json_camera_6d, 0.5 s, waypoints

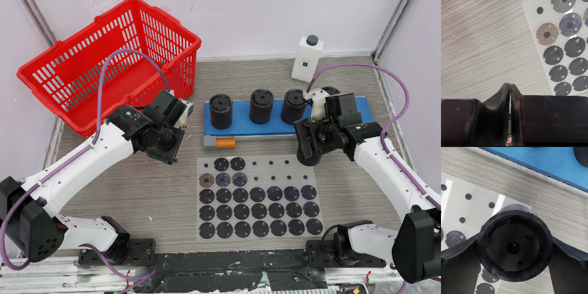R 259 -9 938, -20 -9 98, 92 -35 16, 72. L -130 27 882, 17 12 98, 93 30 -19, 0. Camera 945, -2 -50 -87
{"right": {"position": [0.259, -0.009, 0.938], "rotation": [-0.326, -0.933, -0.152, 0.924, -0.348, 0.156], "gripper": 0.072}, "left": {"position": [-0.130, 0.027, 0.882], "rotation": [0.321, -0.945, 0.062, 0.932, 0.304, -0.195], "gripper": 0.000}}

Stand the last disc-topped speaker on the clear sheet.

{"right": {"position": [0.128, 0.033, 0.907], "rotation": [-0.412, -0.870, -0.270, 0.845, -0.476, 0.245], "gripper": 0.061}, "left": {"position": [-0.130, 0.027, 0.882], "rotation": [0.320, -0.946, 0.060, 0.933, 0.303, -0.194], "gripper": 0.000}}
